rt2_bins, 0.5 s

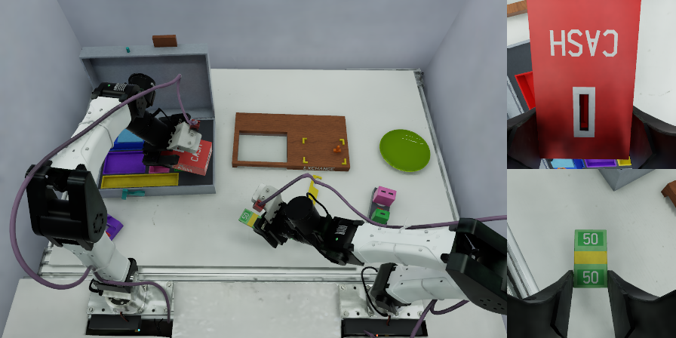R 166 -10 113, 43 74 -51, 88 -48 4, 35. L 329 211 179, 5 -51 -86, -97 19 -17, 72. Camera -166 6 976, 49 0 -87, 1 -100 0

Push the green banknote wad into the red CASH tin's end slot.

0 131 133 125 126 129 128 192 96 119 100 118 153 115 84
